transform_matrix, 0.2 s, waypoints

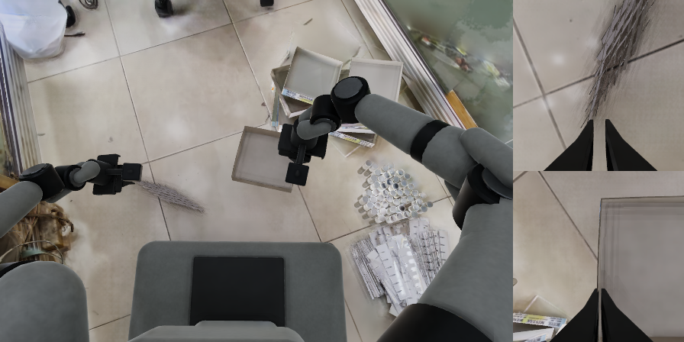R 384 -130 200, -19 2 -98, 20 98 -1, 2. L 358 316 76, 8 -36 -93, -100 0 -9, 10. Camera 123 -39 944, 30 1 -95, 2 -100 0
right matrix: -0.961 0.199 -0.190 0.384 0.198 0.980 0.024 -0.130 0.191 -0.014 -0.982 0.200; gripper: 0.002
left matrix: -0.036 -0.996 0.081 0.358 -0.932 0.004 -0.363 0.316 0.361 -0.088 -0.928 0.076; gripper: 0.010

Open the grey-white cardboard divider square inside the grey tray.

right matrix: -0.964 0.163 -0.208 0.369 0.163 0.987 0.016 -0.120 0.208 -0.018 -0.978 0.167; gripper: 0.001
left matrix: -0.158 -0.984 0.084 0.361 -0.896 0.106 -0.432 0.331 0.416 -0.143 -0.898 0.080
